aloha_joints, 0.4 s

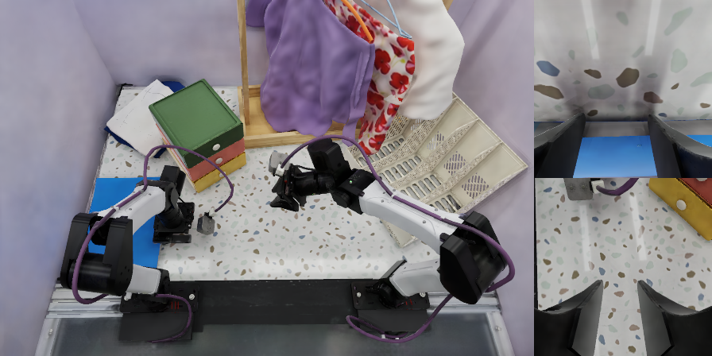R joints 40 79 51 -9 -37 -24, 224 5 170, 10 87 -48, 99 -13 -1, 38. L joints -9 81 36 -46 0 82, 189 310 14, -2 0 -100, -100 0 2, 65. Camera -157 31 973, 48 -1 -88, -1 -100 1
[-0.150, 1.416, 0.626, -0.797, 0.000, 1.427, 0.75, 0.694, 1.373, 0.888, -0.159, -0.644, -0.414, 0.44]

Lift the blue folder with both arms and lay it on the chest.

[-0.054, 1.402, 0.633, -0.809, -0.009, 1.554, 0.76, 0.694, 1.373, 0.888, -0.159, -0.643, -0.414, 0.46]
